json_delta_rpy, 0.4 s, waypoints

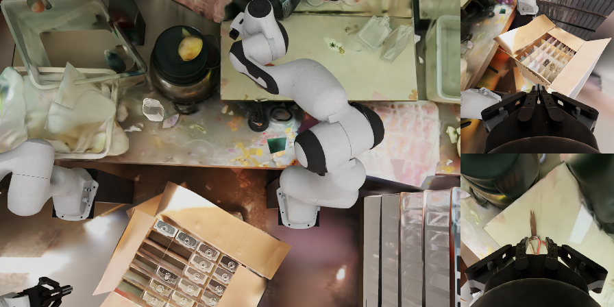R 505 -253 236, 4 -1 -100, 83 -56 4, 41. L -360 335 301, 13 -50 -85, -97 -26 0, 1. Camera -89 -187 1456, 17 1 -99, 4 -100 0

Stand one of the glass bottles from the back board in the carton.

{"right": {"position": {"x": 18.8, "y": -71.9, "z": 109.2}, "rotation": {"roll": -1.8, "pitch": 3.0, "yaw": -28.2}, "grip": 0.70}, "left": {"position": {"x": 0.1, "y": -0.1, "z": 0.1}, "grip": 0.00}}
